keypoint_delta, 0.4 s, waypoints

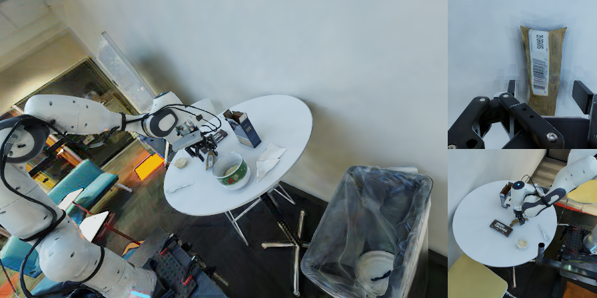R -359 490 786, 0 100 -1, -100 0 7, 69. Camera 509, -29 50 81, 86 50 0

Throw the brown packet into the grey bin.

R501506502460501503541501498
